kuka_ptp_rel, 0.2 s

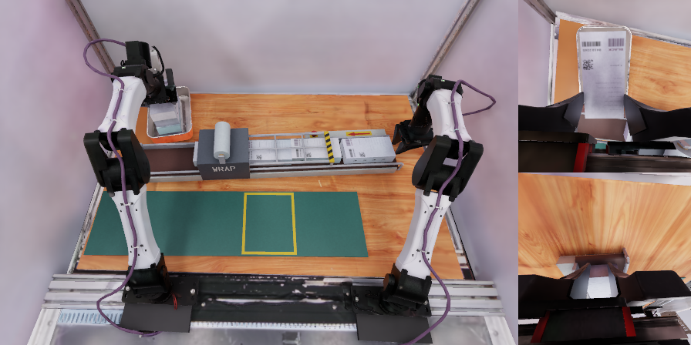R joints -13 143 136 -80 7 72, 472 -404 56, 0 -12 -99, -100 -7 1, 36. L joints 8 131 125 -45 -2 -3, 564 387 146, 62 12 -78, 20 -98 1, 79. Camera -111 20 855, 50 4 -86, 5 -100 -2

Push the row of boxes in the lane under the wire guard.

R: PTP_REL {A1 1.23, A2 -1.09, A3 -1.82, A4 0.94, A5 -0.92, A6 1.17}
R: GRIP(36.2)
L: PTP_REL {A1 -0.01, A2 -0.46, A3 -1.02, A4 0.43, A5 0.04, A6 0.01}
L: GRIP(68.5)
